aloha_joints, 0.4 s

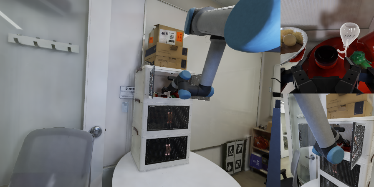R joints -203 -31 95 -215 -75 -8, 806 -122 618, 88 -9 -47, -10 -100 0, 74. Camera -68 461 628, 94 -35 -3, -35 -94 6
[-3.538, -0.544, 1.664, -3.756, -1.308, -0.142, 0.87]

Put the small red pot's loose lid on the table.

[-3.528, -0.537, 1.586, -3.612, -1.317, -0.160, 0.87]
